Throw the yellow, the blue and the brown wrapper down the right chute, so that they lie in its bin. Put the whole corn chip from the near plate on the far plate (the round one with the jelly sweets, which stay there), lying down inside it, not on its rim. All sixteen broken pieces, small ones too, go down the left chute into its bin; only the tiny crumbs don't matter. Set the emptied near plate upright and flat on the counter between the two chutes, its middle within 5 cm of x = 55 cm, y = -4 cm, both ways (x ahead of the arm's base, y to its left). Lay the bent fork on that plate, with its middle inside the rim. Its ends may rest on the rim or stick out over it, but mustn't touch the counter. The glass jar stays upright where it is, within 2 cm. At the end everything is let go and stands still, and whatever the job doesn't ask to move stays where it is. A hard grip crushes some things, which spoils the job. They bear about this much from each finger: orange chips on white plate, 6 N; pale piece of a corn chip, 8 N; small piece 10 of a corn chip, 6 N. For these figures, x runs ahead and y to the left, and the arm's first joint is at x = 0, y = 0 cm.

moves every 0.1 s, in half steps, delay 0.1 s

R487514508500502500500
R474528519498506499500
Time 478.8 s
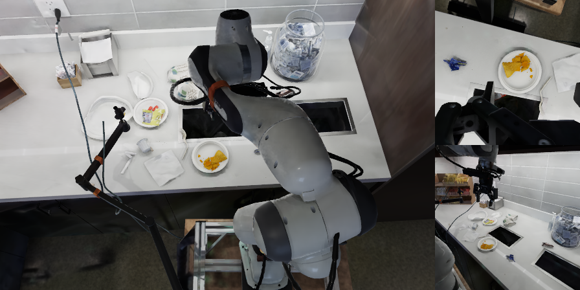C564 R510727386498598478405491472088e546648288

R441562543497512498500
R410594565497520498500
R385618581493524496500
R373630589492526495500
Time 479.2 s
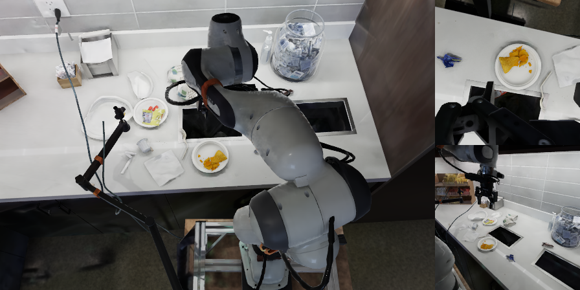C564 R501738392498598478403493478088e543647298

R366632596491528496500
R362630601491528496500
R366630604491530496500
R366628606492530495500
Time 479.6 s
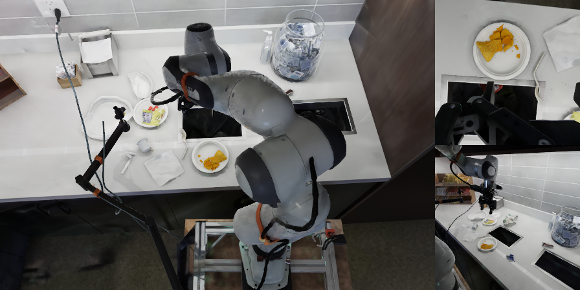C564 R485755403497597475401494489088e537648318

R368630607493528496500
R368630607493528496500
R368632607494528494500
R367632609493528493500
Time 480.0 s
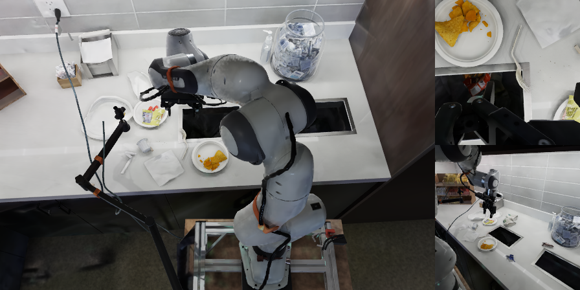C564 R466774415496596472400496502088e529658344

R361624615494526494500
R358616620496524495500
R364592617497518493500
R377568608497514493500
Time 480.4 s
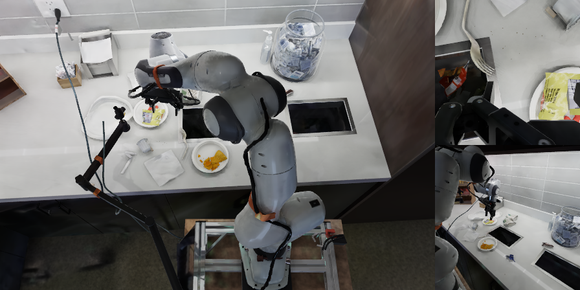C564 R444794431493595470401497514088e517679364

R404542588497508493500
R430524571499506494500
R461510549501504496500
R483504534501504496500
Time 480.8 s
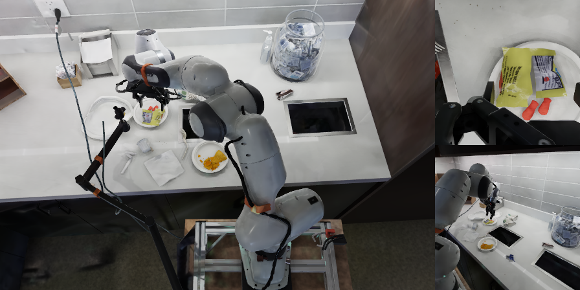C564 R431799440493595469401498516088e509696372

R497498519502504494500
R503496514502504494500
R505496508500502493500
R507498504500502493500
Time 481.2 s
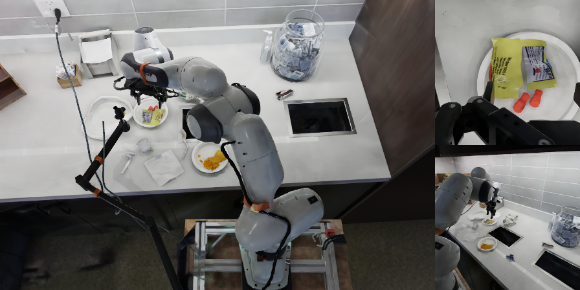C564 R430799442492595469402498517088e507700373

R505500503
hold
hold
hold
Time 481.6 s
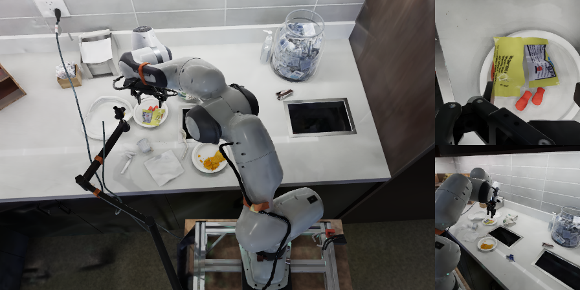C564 R431799443495595470402500518088e506701373

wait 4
R499512490500496500500
R499526483500494500500
R498540475500492500500
R497550472502490501500
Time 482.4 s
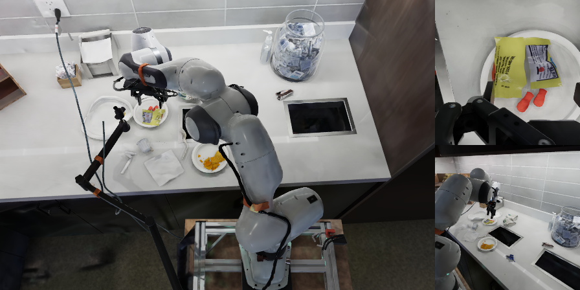C564 R431801441496595469401502517088e506702373

R495552478502492504500
R498550482502492504500
R499542487502494504500
R498536492504494505500
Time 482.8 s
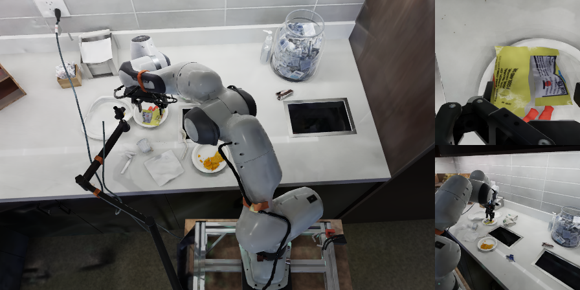C564 R431809438498595468401503516088e505703373

R496524495504494505500
R497514498504494505500
R498508499504494505500
R497504501504494505500
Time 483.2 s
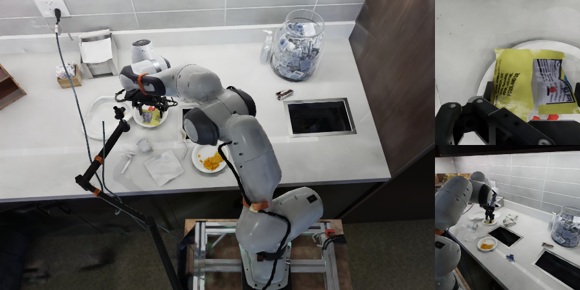C564 R431811437498595468401503515088e505704373

R497504501504494505500
R500502500502496504500
R501500498501498503460
R502496497502500501460
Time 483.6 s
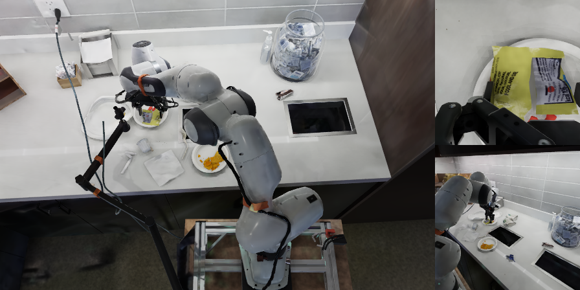C564 R430812437497595469401501513085e505703373

R504494498500500500460
R504492498500500500460
R504494498500500500460
R504496498500500500460
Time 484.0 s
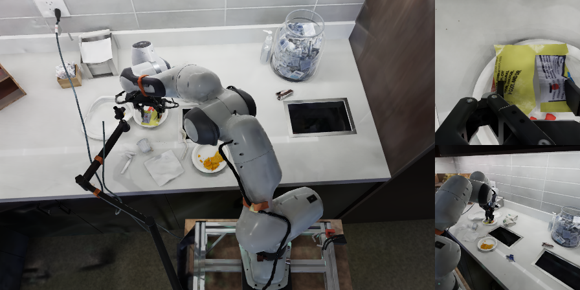C564 R430812437497595470401501513067e505703373

R503500499500500500460
hold
hold
hold
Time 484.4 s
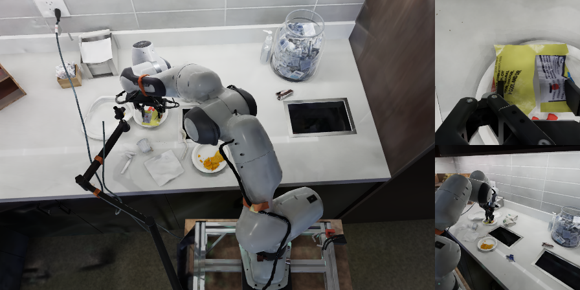C564 R431811437497595470401501513067e506701373

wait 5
R498478503
R498458506
R514422523500504500490
R530394534499506497490
R576394559499516494490
R611408579501524491490
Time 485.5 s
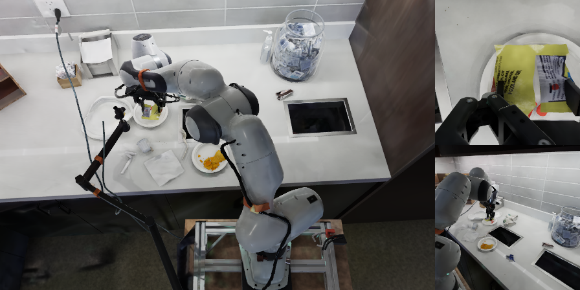C564 R434800443496596473401500515067e508697372

R641428587502530489490
R655444589502534489490
R667460566502536489490
R672472543502538489490
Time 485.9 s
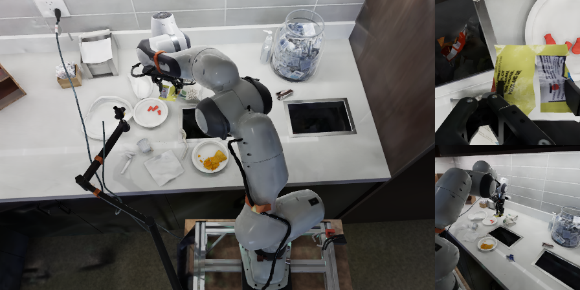C564 R457790460497597478404503528067e517691373

R679482514504538491490
R680490495505540492490
R682496480507540493490
R685496472507538493490
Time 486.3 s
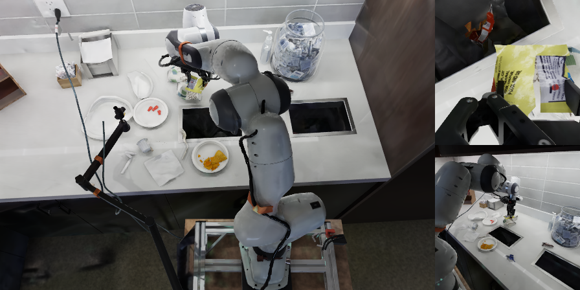C564 R487790466498598482411507545067e527682371

R684496467509538494490
R681498468509538494490
R677500460509538497490
R673504455509538497490
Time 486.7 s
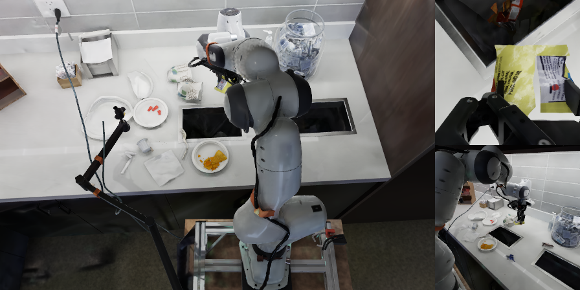C564 R515790465499599486419508558067e535674367

R669510445509538497490
R665512441511536498490
R662514438510536499490
R662514438510534499490
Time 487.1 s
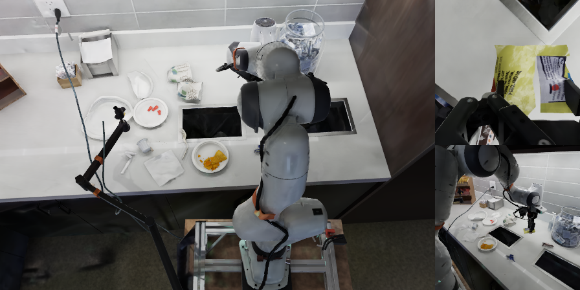C564 R549793457500600492433506574067e544667360

R662514441510532499490
R663516444512530500490
R661524447512526500490
R659532451510522499490
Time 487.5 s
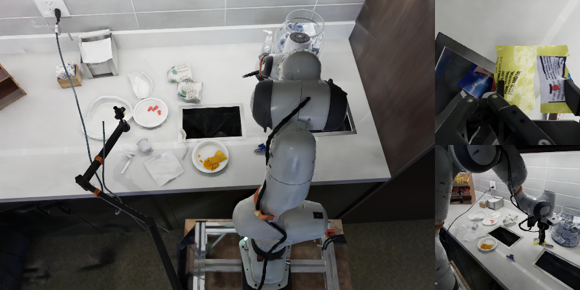C564 R577797448501600497448503585067e551664357

R640540460507514500490
R622548470504508501490
R584544488
R554540502
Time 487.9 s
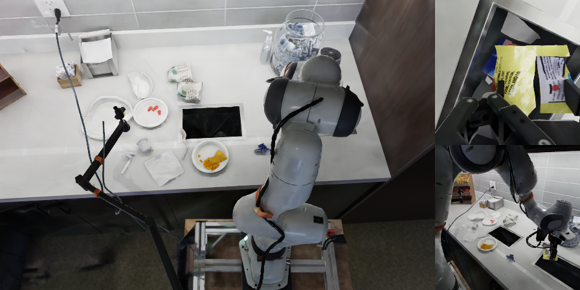C564 R598801440501600499454501589067e557664356

R522530514
R504518524
R496510528
R493506529
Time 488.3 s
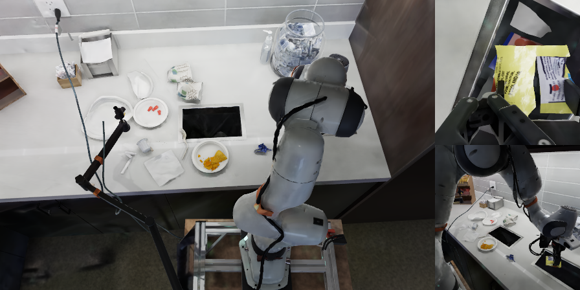C564 R603805437501600499454501589066e560665357

R494506527502498501522
R494506527502498501522
R494508524501498503522
R495508518501498503515
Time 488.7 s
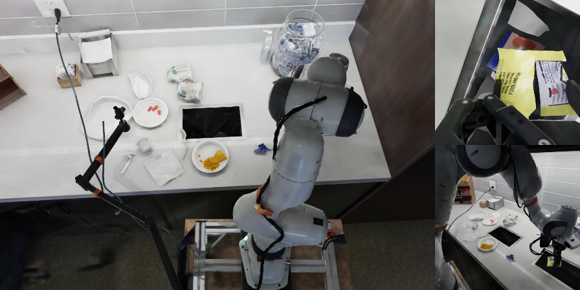C564 R603805439501600500454501589077e560666358

R496506509499498502507
hold
hold
R501496496
